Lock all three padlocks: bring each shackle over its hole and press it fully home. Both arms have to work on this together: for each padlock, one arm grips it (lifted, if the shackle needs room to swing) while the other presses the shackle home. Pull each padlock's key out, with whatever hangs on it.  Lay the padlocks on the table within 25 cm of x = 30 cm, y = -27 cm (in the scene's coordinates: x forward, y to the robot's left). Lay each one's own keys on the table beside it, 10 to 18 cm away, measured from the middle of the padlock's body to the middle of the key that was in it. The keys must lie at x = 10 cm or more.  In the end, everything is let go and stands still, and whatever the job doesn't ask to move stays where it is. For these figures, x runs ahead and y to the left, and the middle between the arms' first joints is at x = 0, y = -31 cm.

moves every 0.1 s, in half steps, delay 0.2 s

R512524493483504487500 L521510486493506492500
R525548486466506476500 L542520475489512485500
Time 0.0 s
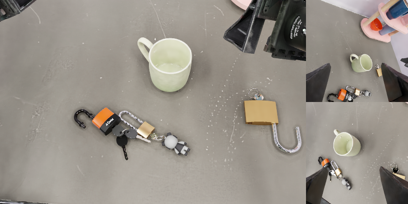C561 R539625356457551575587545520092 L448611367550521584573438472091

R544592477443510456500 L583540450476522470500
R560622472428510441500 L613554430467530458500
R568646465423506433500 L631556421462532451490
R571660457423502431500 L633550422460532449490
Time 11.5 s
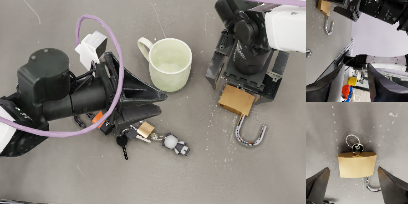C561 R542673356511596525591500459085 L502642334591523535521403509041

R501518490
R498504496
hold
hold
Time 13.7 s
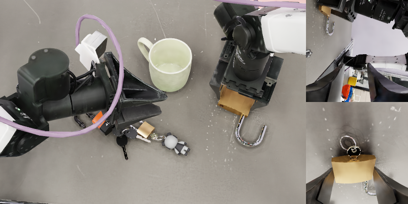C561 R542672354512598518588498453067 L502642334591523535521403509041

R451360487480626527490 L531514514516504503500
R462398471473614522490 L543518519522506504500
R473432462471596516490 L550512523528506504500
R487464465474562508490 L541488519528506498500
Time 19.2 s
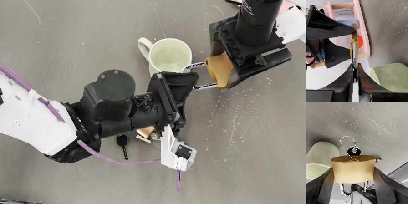C561 R533650353505600501535499406067 L519647346592521534478598497007

L506502506
L508502505
L508502505
L508500505
L508500505
L509500507
L509500507
L509498507
L506498506
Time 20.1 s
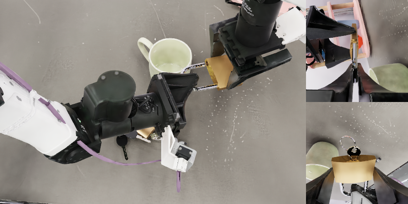C561 R533651353505600500535499406067 L519648346592522533478598496007

L502498506
L500498504
L500498504
L500498504
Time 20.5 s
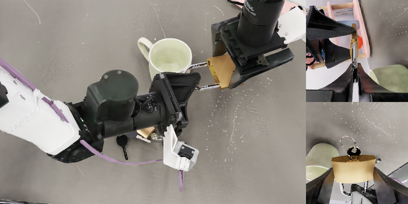C561 R534651354505600501535499406067 L520648346592522534478598496007

R498498500 L500498504
R498498500 L500498504
R496496498 L500498502
R496496498 L498498502
R496498498 L498498502
R496498498 L498496502
R496498498
R494496498 L504498504
R492496497 L508500505
R490496497 L515500507
R486494495 L519502509
R486494495 L515500507504500500494
R483494493 L510498505508502501494
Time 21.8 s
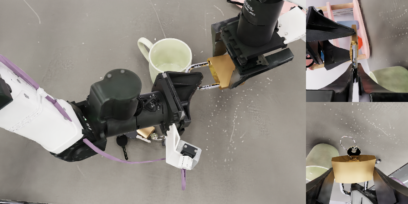C561 R534651354507600502535499406067 L522648347592522534478597496007

R479494491496500506490 L506496504512502503494
R477494490495500508490 L506496504516504505494
R475494490495500508490 L506494502521504507494
R475494488495500508490 L506494502523504506494
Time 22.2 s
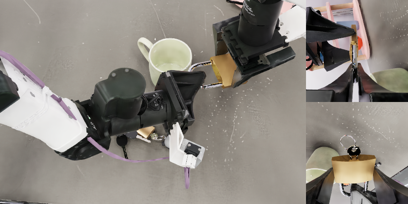C561 R535651354509600503534500406067 L523648347591522534477597497007

R477494488495500508490 L506496500518504505494
R481498489495500508490 L506498500514504505494
R487500489493500509490 L506498500506502502494
R487500489493500509490 L506500500502502500494
